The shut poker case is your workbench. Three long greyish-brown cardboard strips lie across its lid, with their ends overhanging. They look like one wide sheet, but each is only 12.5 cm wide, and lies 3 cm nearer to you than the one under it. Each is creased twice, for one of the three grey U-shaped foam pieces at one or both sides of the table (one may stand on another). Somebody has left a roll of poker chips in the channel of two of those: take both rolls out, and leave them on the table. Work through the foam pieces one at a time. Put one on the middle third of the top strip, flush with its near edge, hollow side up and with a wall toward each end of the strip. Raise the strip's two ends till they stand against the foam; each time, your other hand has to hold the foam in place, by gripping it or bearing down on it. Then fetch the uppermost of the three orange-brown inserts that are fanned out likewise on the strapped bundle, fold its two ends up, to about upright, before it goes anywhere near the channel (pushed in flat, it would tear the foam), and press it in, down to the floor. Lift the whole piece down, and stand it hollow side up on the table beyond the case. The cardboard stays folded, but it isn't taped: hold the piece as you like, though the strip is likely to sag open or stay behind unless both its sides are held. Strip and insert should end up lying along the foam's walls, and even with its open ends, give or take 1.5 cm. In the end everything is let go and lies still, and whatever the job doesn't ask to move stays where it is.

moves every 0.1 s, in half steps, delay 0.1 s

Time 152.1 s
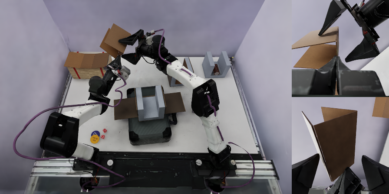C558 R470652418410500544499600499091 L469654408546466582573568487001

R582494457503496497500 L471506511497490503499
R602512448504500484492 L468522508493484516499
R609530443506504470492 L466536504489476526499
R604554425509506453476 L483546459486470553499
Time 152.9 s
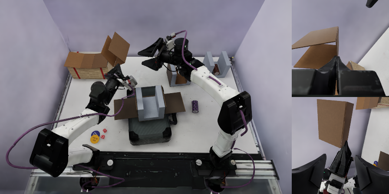C558 R497651397415520548527596507049 L473657391544483588544590495001

R601628411496512422483 L515574371482456618499
R598624411495512424471 L508580381480452611499
R598618408495510424482 L501564385487450601499
R580608413498508432472 L507534399495452575499
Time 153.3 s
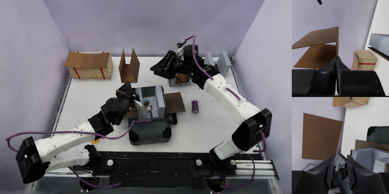C558 R511659383428542555554584508016 L485668369539510591496599491001

R567598420498508441484 L519504413503454549499
R537602444497504459492 L542494432506464525499
R512604464495502473500 L559496443506474506499
R500606483492500482500 L558500459506482494499
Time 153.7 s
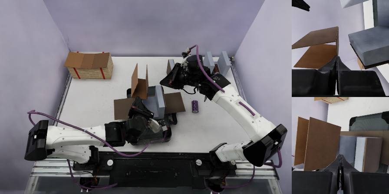C558 R517665372437552558568573509000 L496672356528518594472595490001

R491598495494500486500 L556502467504488490499
R494578500495500490500 L532504481504490487499
R496568502498500493500 L517504488504490484499
R500558500498500493500 L501508496504490487499
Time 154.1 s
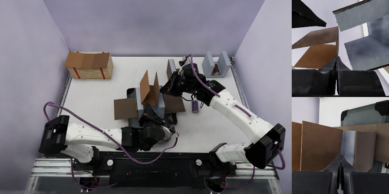C558 R516675370439556556571570507000 L505678352527518595470595490001

R501552499497500492500 L494516497504490490499
R501542499497500492500 L491516497503492494499
R501534499498500493500 L489512497503492497499
R501536499497498494500 L489500497503494494499
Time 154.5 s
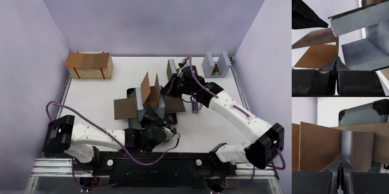C558 R516677370440556557571570507000 L505680352526518595471595490001

R500536497496498493500 L489494497503494494499
R500536497496498493500 L489494497503494494499
R501538496496498493500 L489492497503492494499
R500536497496498493500 L491492497503494494499
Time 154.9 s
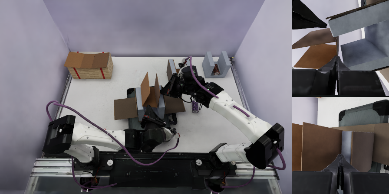C558 R517678370440556557572570507000 L505680352525517595472596490001

R500528497497498494500 L493494499501494496499
R499512501 L496496499
R499512501 L497496500
R500512500
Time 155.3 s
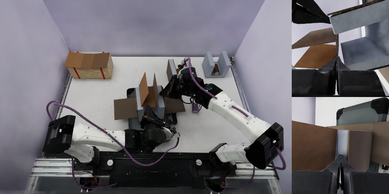C558 R517680370440557556572569508000 L504680351523516596475596490001

R500512500
R500510500
R501510499 L503496500
R501508499 L503496500
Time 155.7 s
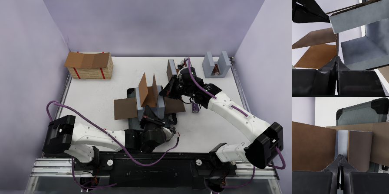C558 R516680370440557556572569508000 L503680351523516596474596490001

R501508499 L503496500
R501508499 L504494501
R501508499 L504494501
R501506499 L504496501
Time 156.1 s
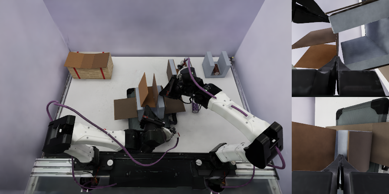C558 R516680370440557556572568508000 L503680351523516596474596490001

R501506499 L503498500
R503506497
R501506499
R503506497
R501506499
R501506499
R501506499
R501504499
R503504497
R501504499 L514502500
R501504499 L528502499497502497499
R501504499 L530504501
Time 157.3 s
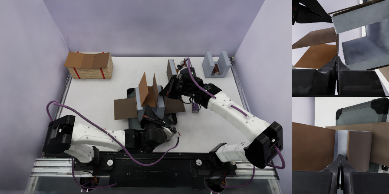C558 R516680370440557556573568508000 L505679352523516596475596490001

R501504499 L523508499
R501504499 L511516500499502499499
R501504499 L506520500498500496499
R501504499 L506534500500500494499
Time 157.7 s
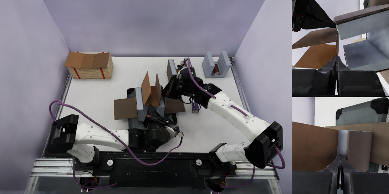C558 R516681370440557556573568508000 L507679352523516596476597490001

R501504499 L506546500500500492499
L503560500501500487499
L499570499501500484499
L496586499501500476499
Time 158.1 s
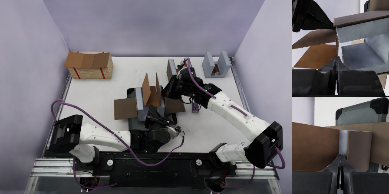C558 R516681370440558556573568508000 L508681352523512597486599491001

L494598497501500470499
L493608499501502473499
L493612499501504479498
L489620503500506506498
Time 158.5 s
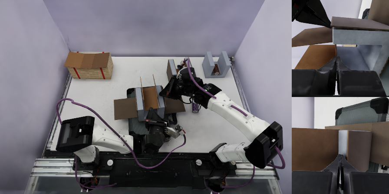C558 R516681370440558556573568507000 L508686352521503598516599494002

L486632506497508533498
L485624505497508550497
L483620500496510560497
L482616502496510565497
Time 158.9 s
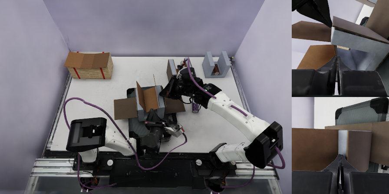C558 R516681370440558556573568507000 L508688352521498598531595495003

L482612502495510567497
L482616502495510569514
L482616502495508572506
L480614501495508569500
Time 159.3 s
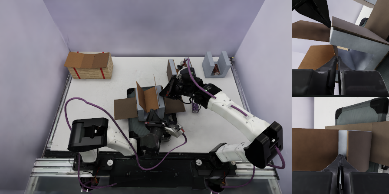C558 R516681370440558556573568507000 L509694352523501597520598494014

L482574502496504545495
L490530502498504520500
L497502503
L499494504
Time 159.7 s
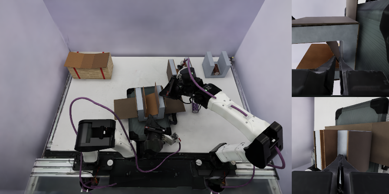C558 R516681370440558556573568507000 L506704351524508597497600493009

L500492503500500494500
L495494487500496494500
L491496472500492497500
L494492453501494499500
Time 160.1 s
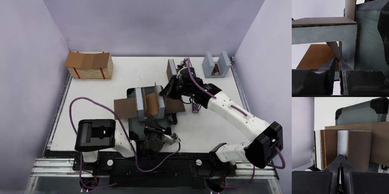C558 R516681370440558556573568507000 L506705352524509597498600492009

R500500500 L497488439503494500500
R501494501 L506482442503498497500
R500488503501502501500 L511474453503498491500
R500486503 L508468474503494489500
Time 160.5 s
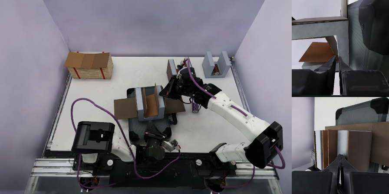C558 R516681370440558556573568508000 L507706343528510596493599491008

R500482503 L502466486502492486500
R501474499499500499500 L500470492503490489500
R503464497496500496500 L498472493504492490500
R499438501499500499500 L500470494504492490500
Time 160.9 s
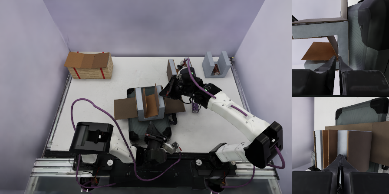C558 R516681370441559555574567506000 L508706342527510596494599491008

R493412507 L500470494504492490500
R493412507509500505500 L501472496504494490500
R492416509513500510500 L501480496503496491500
R490422510517500514500 L500492497
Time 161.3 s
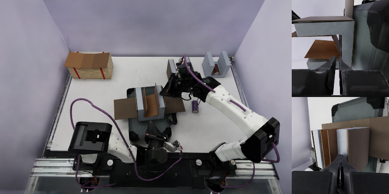C558 R517680370445567550578563501000 L507702342524508597499600492008

R488420513520500516500
R485416516523500516500
R483414517525500518500
R485418516523500516500
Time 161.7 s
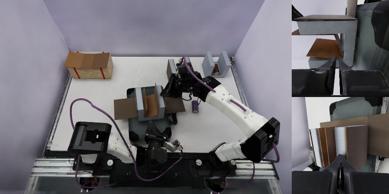C558 R517678369445567550578563501000 L507702342524507597500600493008

R489434514519500515500
R493452510514500511500
R494472506509500508500 L501504499
R497488503 L501504499
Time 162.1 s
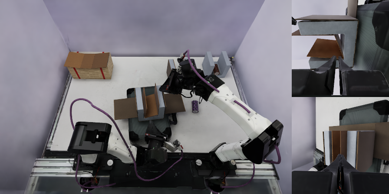C558 R516670371441559555574567506000 L507701342524507597500600493008

L501504499
L501504499
R500504500
R501506499
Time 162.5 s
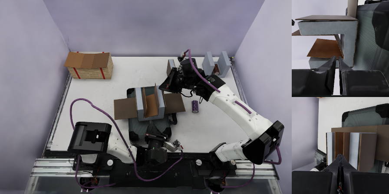C558 R515669371441558556573568507000 L507701342524507597500600493008

R501506499
R501506499
R501506499
R501506499
R501506499
R501506499
R501506499
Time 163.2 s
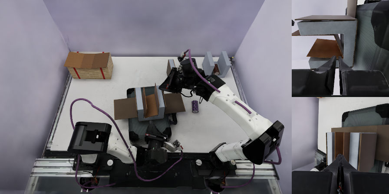C558 R515669371441558556573568507000 L507702342524507597500600493008

R500506500 L499506499490500499500
R501506499 L497510497482500499500
R501506499 L497504494473500499500
R500504500 L490496493467500499500
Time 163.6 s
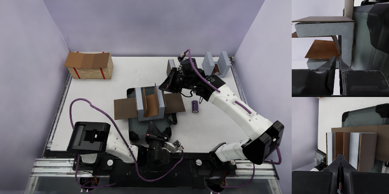C558 R515669371441558556573568507000 L509702341524513596501599487008

R500506500 L483490492462498500500
R501506499 L476490491456498503500
R507510501501502493514 L471484492460490493500
R511514503501506487506 L469476495463484481500
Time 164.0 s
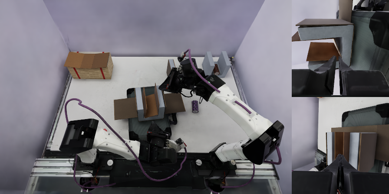C558 R515670371441558556573568507001 L510699339526529592505595469008

R514514502508508474514 L463476501479472455509
R517518502512510461505 L461476507491462434509
R513516498516508454519 L455482513501454421514
R508506500519508454512 L455480515508450416508
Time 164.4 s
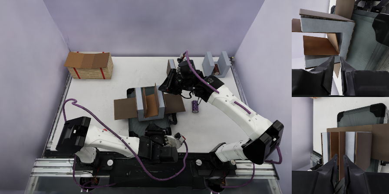C558 R516672370448563558580560507017 L507698338522535591530587460018

R509502505519508457518 L458474515510450416510
R510502507516508460510 L462472517513452419506
R512502508516508463514 L468476516514456427508
R510502507515508464508 L469482515514460436505
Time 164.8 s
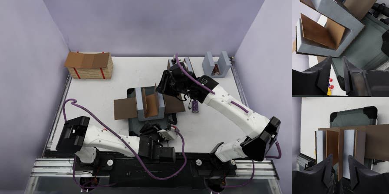C558 R515673369459566563588546509036 L503696338513529595569566470028

R511502505515506467512 L469486515513464443507
R511500505515506467507 L469482515513466446505
R516498507516508466513 L465476517511464442510
R517498508516510463509 L464470518508464439508
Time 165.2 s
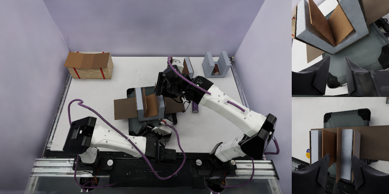C558 R515674368468567567593535510050 L501697338504527596589543484037

R519498507519510457519 L453454527504462429525
R520500505520510453513 L446440534498460421521
R510500501519508454521 L451442534498468438518
R500500497517504459513 L461444527499480458505
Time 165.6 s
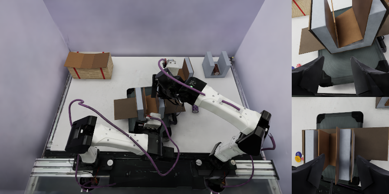C558 R514676368479567571598519511071 L496692341496528596600509501062

R501496501513504469509 L475464515501490482500
R510494504511504477500 L482486510
R517490508508506483500 L483492509
R516486509508506486500 L483492509503496506500
